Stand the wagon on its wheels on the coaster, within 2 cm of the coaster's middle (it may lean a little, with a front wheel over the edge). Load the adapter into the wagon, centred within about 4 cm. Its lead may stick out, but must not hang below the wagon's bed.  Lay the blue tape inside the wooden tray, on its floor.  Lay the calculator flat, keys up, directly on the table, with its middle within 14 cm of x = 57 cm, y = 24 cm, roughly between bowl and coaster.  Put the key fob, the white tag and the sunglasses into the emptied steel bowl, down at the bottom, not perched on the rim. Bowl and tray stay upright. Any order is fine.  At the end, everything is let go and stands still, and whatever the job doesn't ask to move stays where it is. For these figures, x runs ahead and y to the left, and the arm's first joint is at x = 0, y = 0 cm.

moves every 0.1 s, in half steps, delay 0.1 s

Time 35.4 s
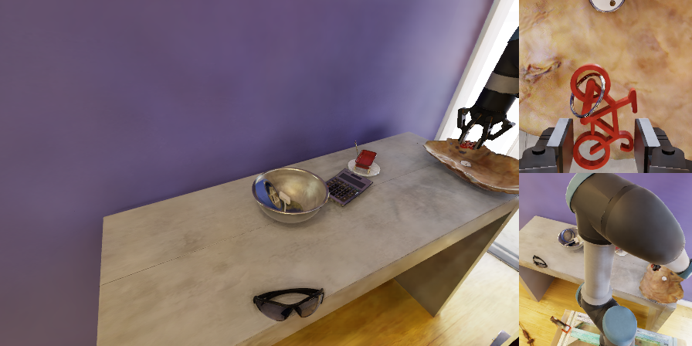C534 R655594419497600505557505418032

R325498533491430495490
R291500520491422494490
R264504498489414493490
R242508471492410492490
R231512439490408491490
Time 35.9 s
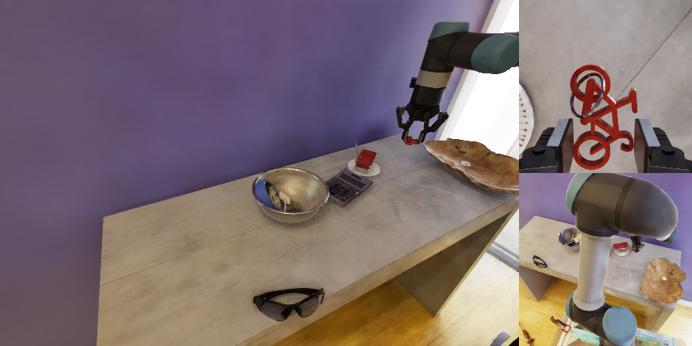C534 R612593424501600497593498462032

R229516407492408490490
R239520377492410490490
R260524354492416490490
R288524341492424490490
R321526341494432490490
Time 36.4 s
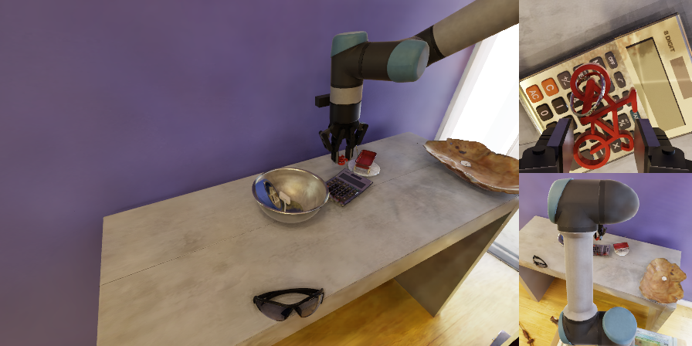C534 R553596399511599496595491531032

R359522356496444493490
R401520384495458495490
R442514424497474497490
R476510465499488498490
R494506490
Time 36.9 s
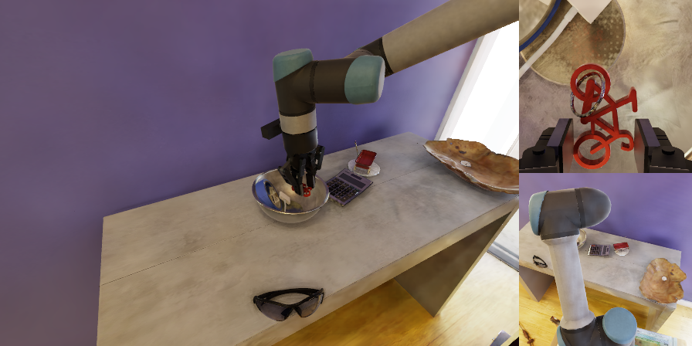C534 R527600373517599498577488562032

R500504500
R500504500
R500504500
R501504498
hold
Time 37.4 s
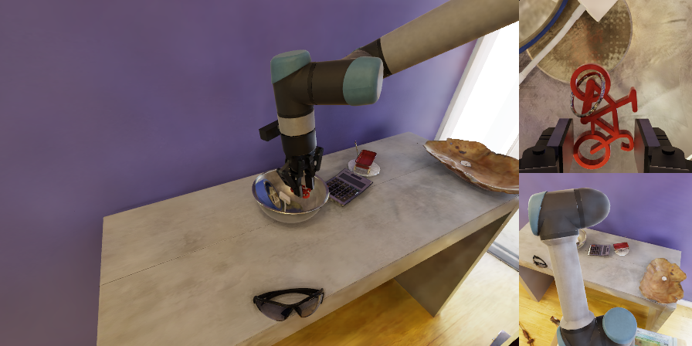C534 R527600373517598498577488563032

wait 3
R500512500
R500524500
R500534500
R500536500
R501536498
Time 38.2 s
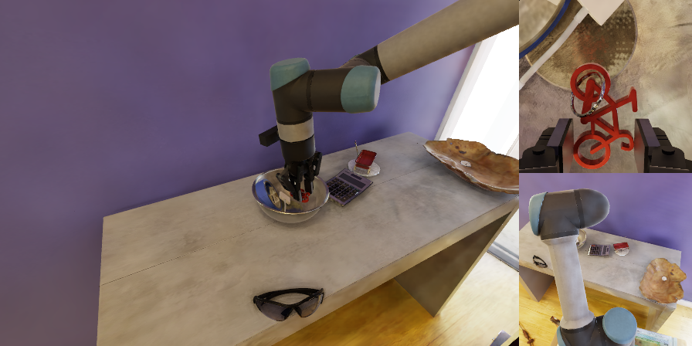C534 R527604373517598498577488563032

R502536499
R502534499
R502536499
R502526499
R502526499
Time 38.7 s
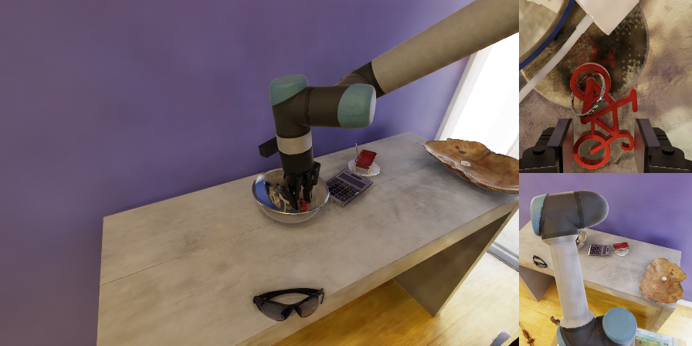C534 R527611373517598498577488563032

R502528499
R502536499
R502526499
R502514499
R502504499
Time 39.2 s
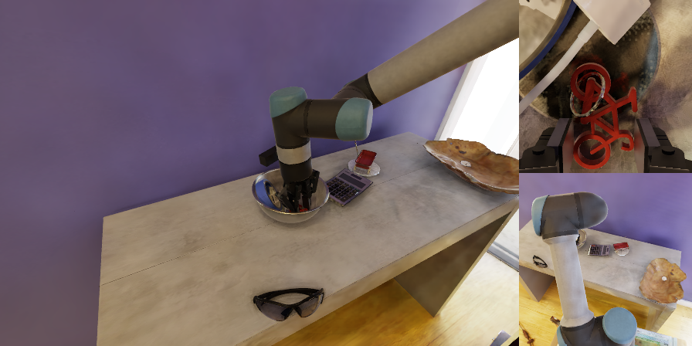C534 R527617373517598498577488563032

R502502499500500500514
R502502499500500500508
R502502501500500500508
hold
hold
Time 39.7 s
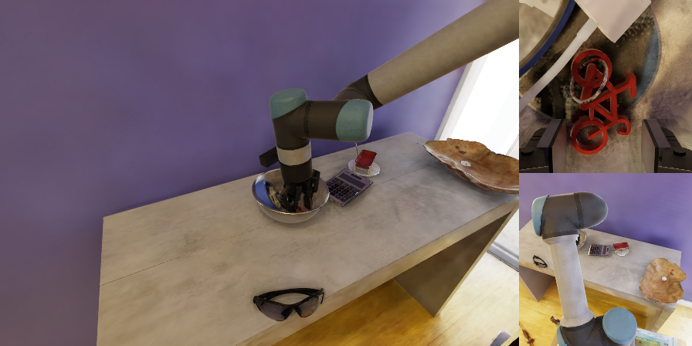C534 R527617373517598498577488563039

hold
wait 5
R500454500
R500410500
R503384503502504501500
R509392506501508502500
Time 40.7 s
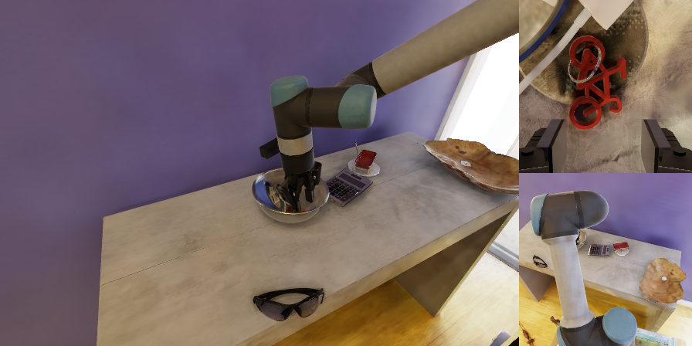C534 R528609372518598498577488563040

R524402513503520505506
R536406518502530507506
R529440514501524504505
R512470508499510502500
R500494500
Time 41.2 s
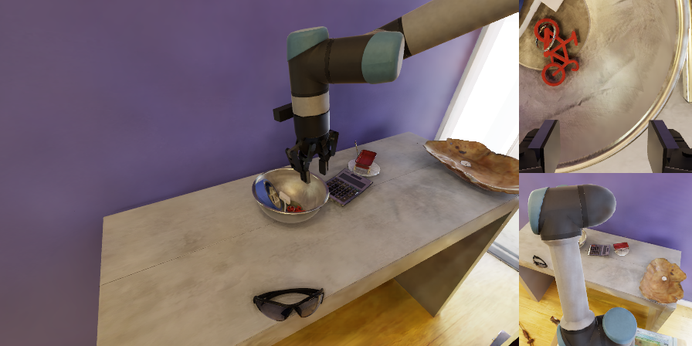C534 R533591375515599497585489551046

R498496499
R498496499
R498494501
R498496499
R498496499
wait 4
R506500510502504501500
R526504540501512502500
R559512580501526504500
R595520621500538506500
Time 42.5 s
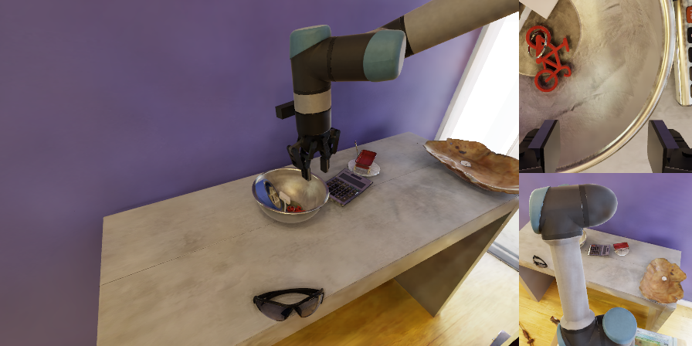C534 R535591379514599496588490547046

R632526648500552508500
R667528664502562509500
R701530667501570511500
R729532658503576511500
R750534639503580511500
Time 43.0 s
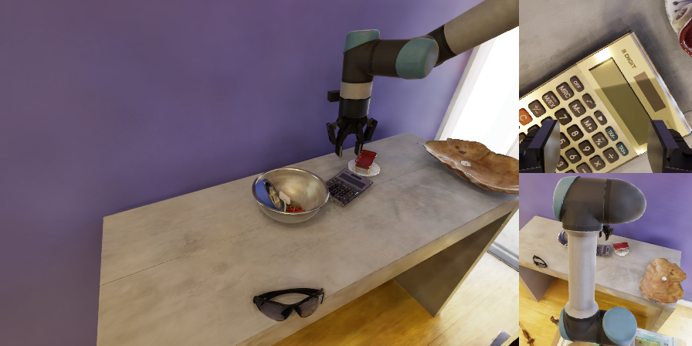C534 R570596413504600493600496505046

R763534613503584511500
R768532583503584511500
R761530553505582512500
R748526524506578510500
R726522501506574510500
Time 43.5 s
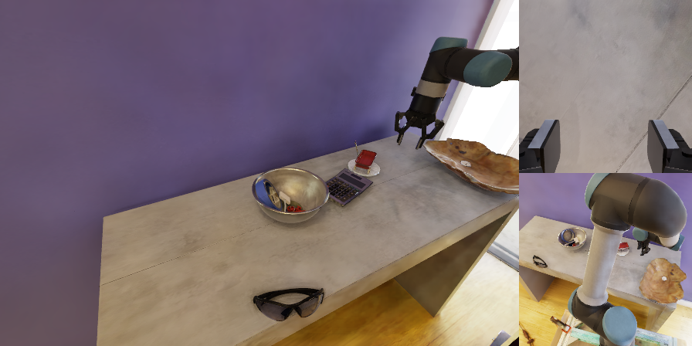C534 R628603434492600498582506443046

R699520484506568508500
R667516473507560506500
R633514468505548505500
R595510470503536505500
R558508478501522502500
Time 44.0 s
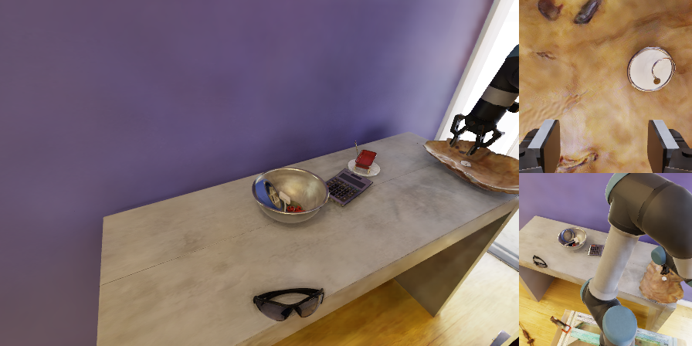C534 R668606431488599508547513413046

R524504488502510501500
R505502495
R501502496
R501502496
R501502496
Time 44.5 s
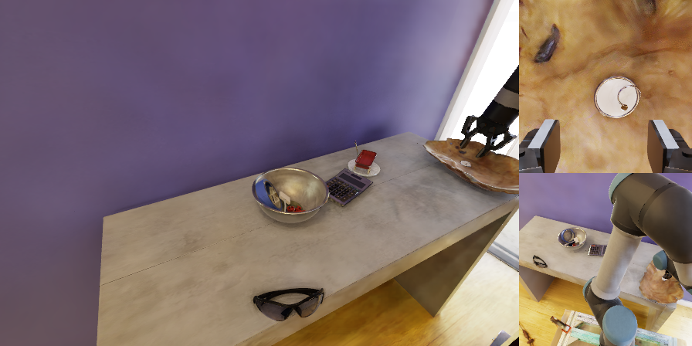C534 R673607429487599510541515410046

R501502496
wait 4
R500510500500500500489
R500518500500500500489
R500524500498500499491
R501522498
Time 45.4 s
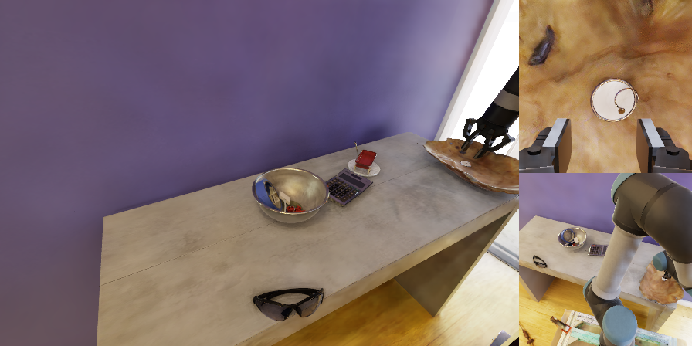C534 R673609429488599510541515410035

R501520498
R498518499
R498518499
R498516499
R499516498
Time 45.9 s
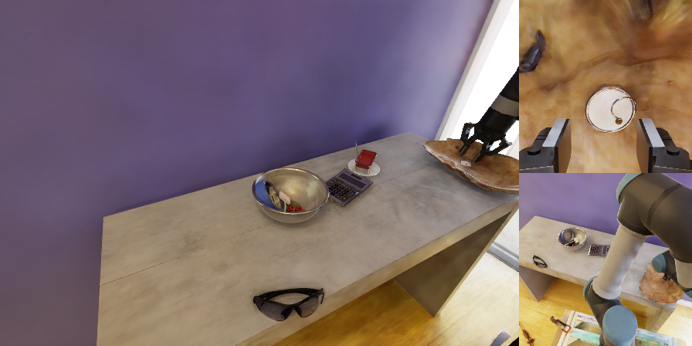C534 R673612429488599510540514410035

R499514498
R499514498
R498512499
R499512498
R499512498
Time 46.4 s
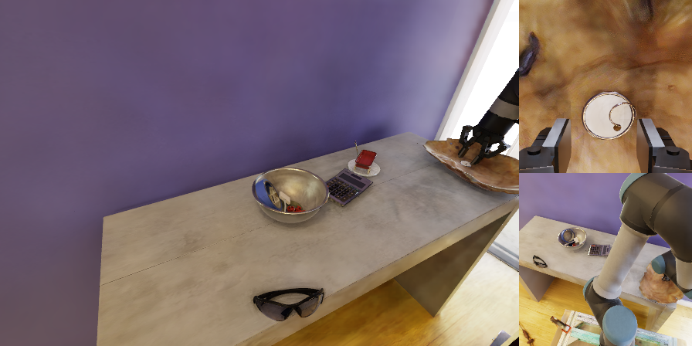C534 R673614429488599510540514410035

R499510498
R498510499
R498510499
R498510499
R498508499
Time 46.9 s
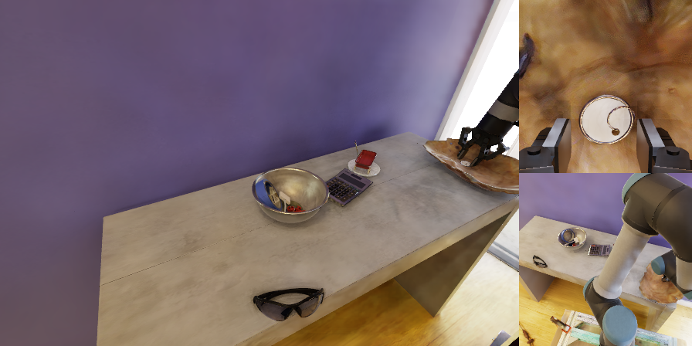C534 R673616429488599510540514410035

R499508498
R499508498
R499508498
R498508499
R498510499
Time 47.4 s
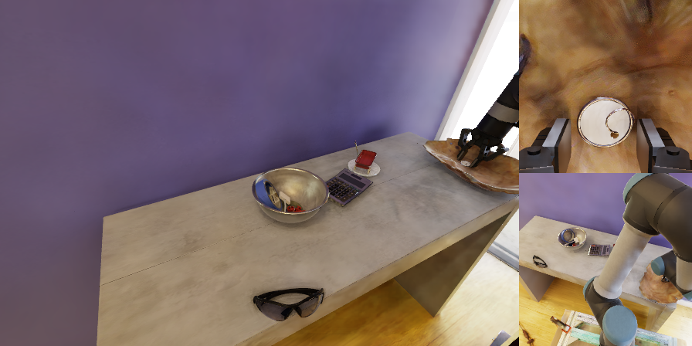C534 R673617429488599510540514410035

R498510499
R498508499
R498504499
R498504499
R499504498
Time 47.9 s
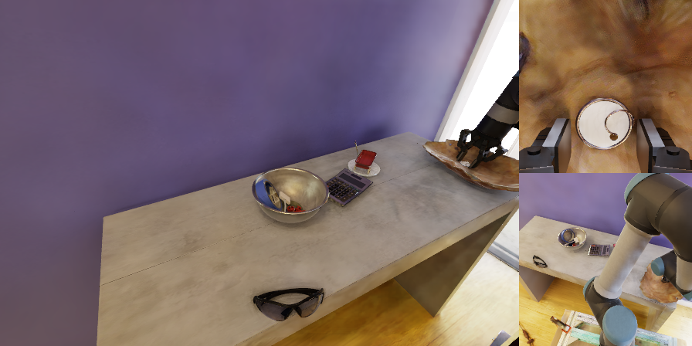C534 R673618429488599510540514410035

R499504498
R499504498
hold
hold
hold
R498500499
R498496499
R498496499
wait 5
R499500502502500501487
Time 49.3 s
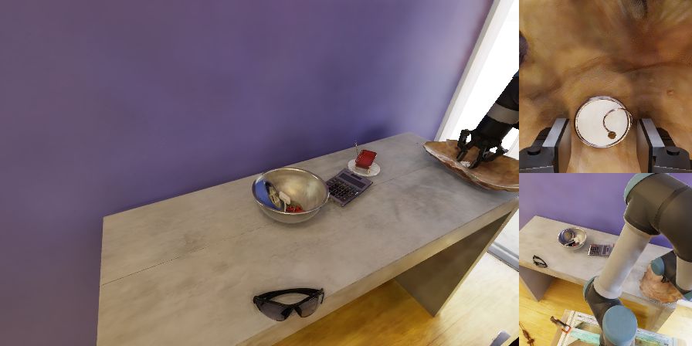C534 R673618429488599509541514410035

R499500502502500501487
R499500502500500500489
R501500498500500500495
R502500501500500500495
R502500501500500500495
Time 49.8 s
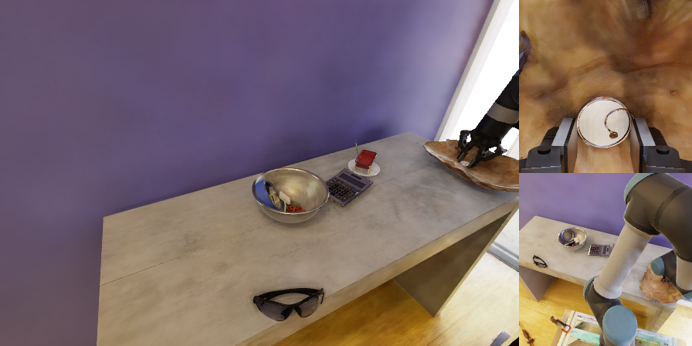C534 R673617429488599510541514410028

hold
hold
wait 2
R500496500
R500490500
R496456499
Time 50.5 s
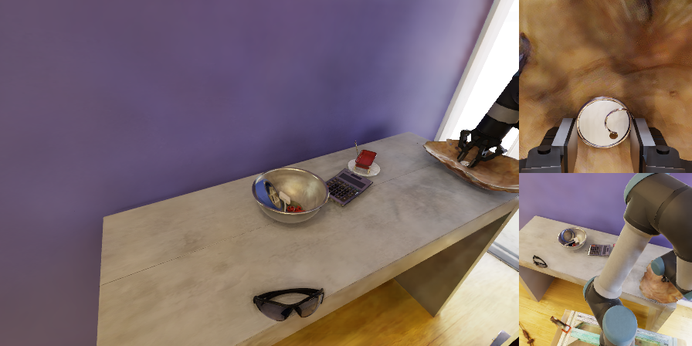C534 R673617429488599509541514410028

R492428498
R481408495
R471412492
R454420487
R444426487
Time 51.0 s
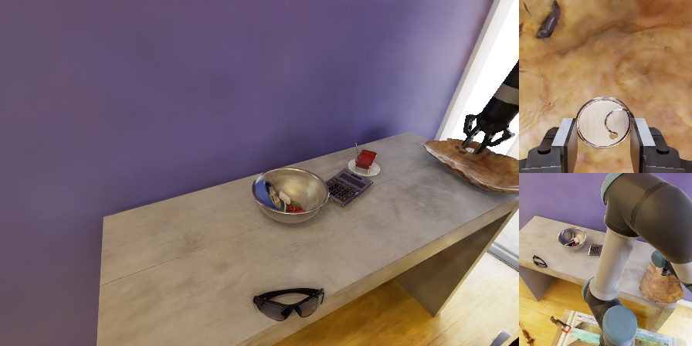C534 R669602427487599509540513410028

R459456491
R484478498
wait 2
R493498504
R468498510500490500490
R432496521501480498490
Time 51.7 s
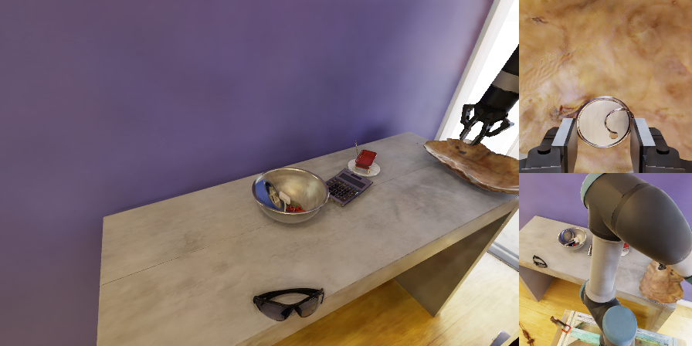C534 R662594426488599509541514410028

R393496527499466496490
R353498528497458495490
R319500519497450495490
R287502506498444493490
R262506485498438491490
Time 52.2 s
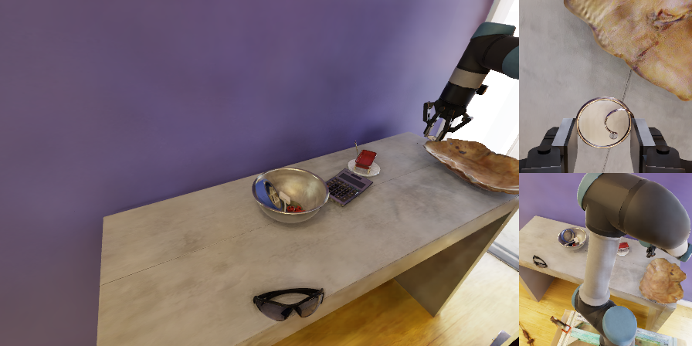C534 R633594431488599505566511425028

R242510459498434491490
R229512428498434491490
R229514397500434492490
R239516371500436492490
R261520350500438492490
